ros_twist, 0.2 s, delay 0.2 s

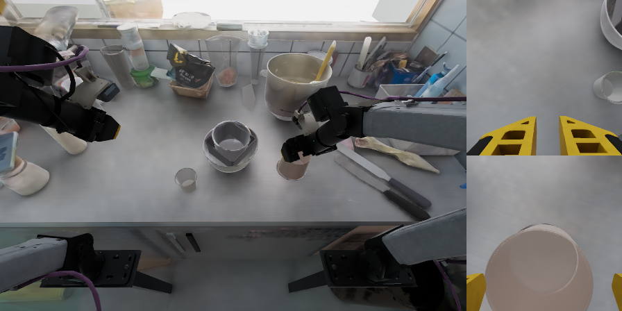R 314 -221 91, 38 14 -91, 33 -94 -1, 92. L 258 285 239, 51 -24 -83, -43 -90 0, 12. Camera -75 1 568, 61 -1 -79, 0 -100 1

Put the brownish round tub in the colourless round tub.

right_twist: {linear: {x: 0.003, y: 0.003, z: 0.008}, angular: {x: 0.02, y: -0.03, z: 0.01}}
right_gripper: {position: 0.093}
left_twist: {linear: {x: 0.000, y: 0.000, z: 0.000}, angular: {x: 0.00, y: 0.00, z: 0.00}}
left_gripper: {position: 0.011}
